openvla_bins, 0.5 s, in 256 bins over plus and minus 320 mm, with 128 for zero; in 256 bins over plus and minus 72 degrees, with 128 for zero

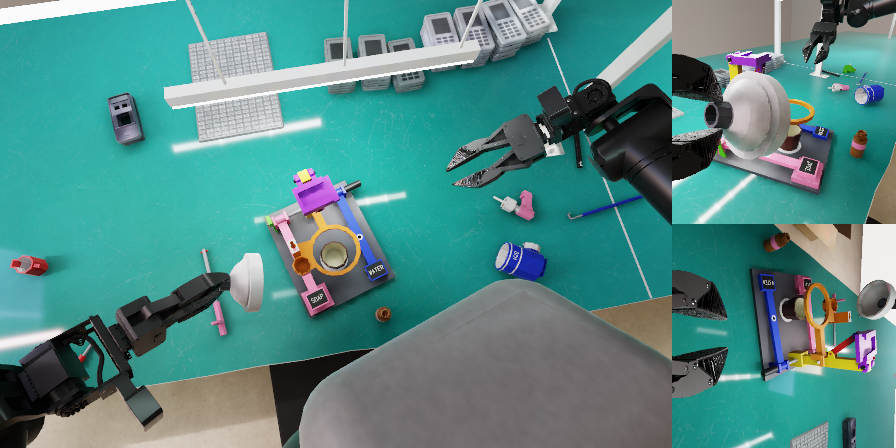R 239 -98 766, -79 40 47, -31 -91 26, 27. L -197 101 659, 69 -39 61, -33 58 74, 26. Camera 861, 0 -27 -96

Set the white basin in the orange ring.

128 128 128 128 128 128 75 169 117 126 128 192 79 0
